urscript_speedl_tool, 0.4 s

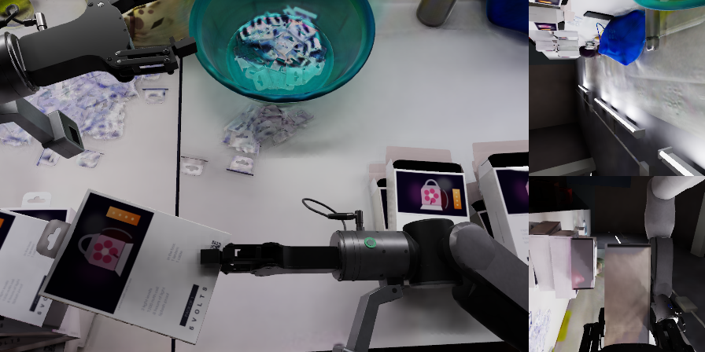R -51 511 112, -99 -12 -3, 12 -99 -4, 48. L -89 359 315, 92 0 38, -38 0 92, 70. Camera 803, 1 92 39, 100 -1 0

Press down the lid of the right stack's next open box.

speedl(in_tool([-0.003, -0.001, 0.060, 0.03, 0.02, 0.03]), a=5) # right
rq_move(234) # right
speedl(in_tool([0.000, 0.000, 0.000, 0.00, 0.00, 0.00]), a=5) # left
rq_move(0) # left
